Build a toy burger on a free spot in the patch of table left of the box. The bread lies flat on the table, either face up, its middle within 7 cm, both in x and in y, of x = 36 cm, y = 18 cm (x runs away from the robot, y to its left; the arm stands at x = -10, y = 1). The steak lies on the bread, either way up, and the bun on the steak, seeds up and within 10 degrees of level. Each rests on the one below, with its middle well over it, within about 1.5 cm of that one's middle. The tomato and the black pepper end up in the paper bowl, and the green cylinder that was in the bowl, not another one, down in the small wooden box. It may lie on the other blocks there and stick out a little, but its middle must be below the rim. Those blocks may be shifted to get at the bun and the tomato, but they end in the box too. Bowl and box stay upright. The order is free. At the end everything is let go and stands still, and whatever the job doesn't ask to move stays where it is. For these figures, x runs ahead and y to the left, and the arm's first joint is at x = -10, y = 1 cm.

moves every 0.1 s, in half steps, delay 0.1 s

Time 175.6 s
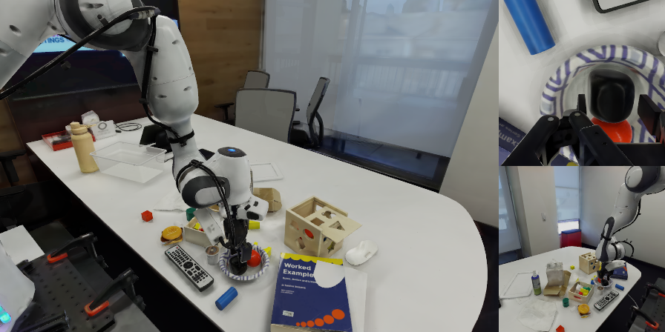C526 R493650407501600500454500589055e440490379

R476466428498468504500
R470494400498456504500
R472510382500450502500
R476514394502454500500
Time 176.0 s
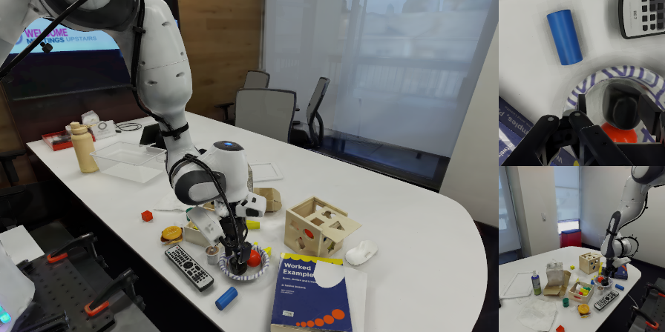C526 R490646394499600498439501579055e439484372

R478512410504458500500
R484506444504470500500
R490500470506478498500
R496496492506486498500
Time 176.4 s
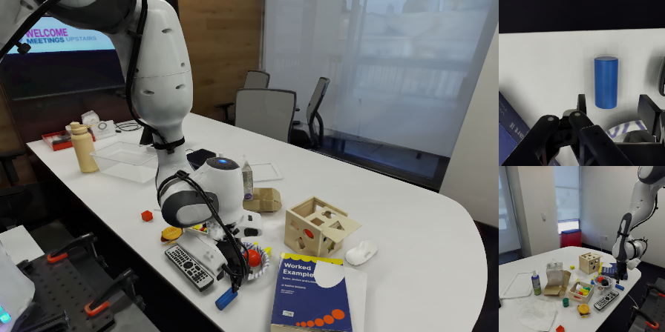C526 R487648380498600498426500567055e443483364

R500494506504492498500
R502494510
R504494510
R504494508
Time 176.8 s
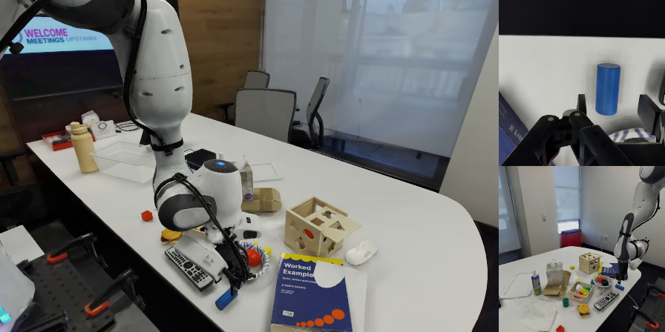C526 R486648380498600499424500565055e444483362

R504494508
R504496506
R504496504
hold
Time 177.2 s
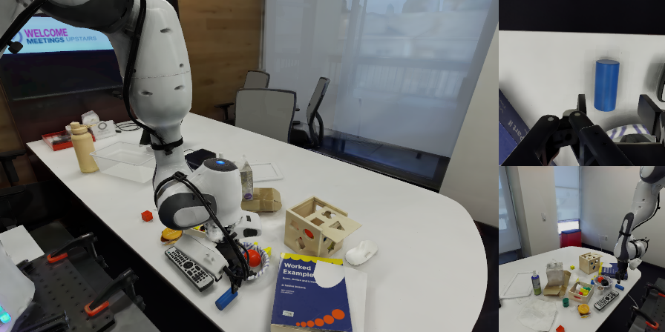C526 R486648381499600499423500564055e444483362

hold
hold
hold
hold
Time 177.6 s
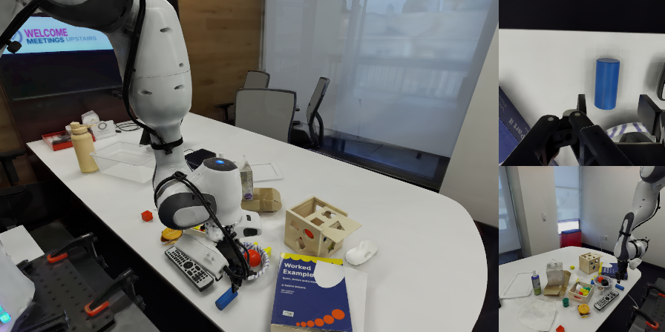C526 R487648381499600499423500564055e444483362

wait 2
R494506494
R488512488
R486534484
R486552484
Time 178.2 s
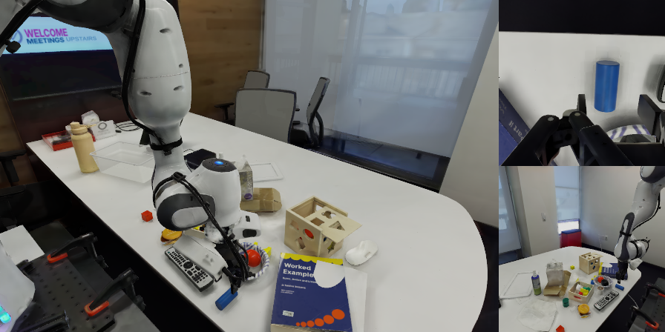C526 R486648379499600500423500564055e444484362

R492566490
R496576496
R498568500
R502560502
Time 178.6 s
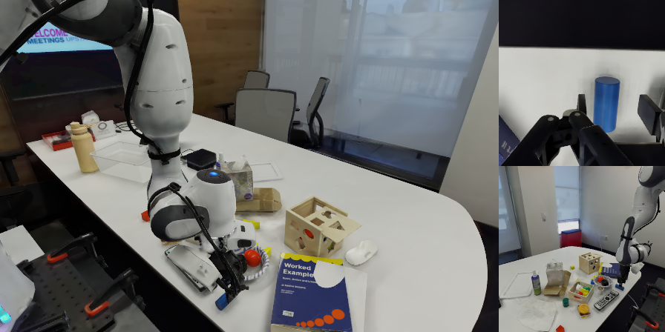C526 R483654378499600499424500564055e447487362

R506544502
R510532502
R512522502
R512518502
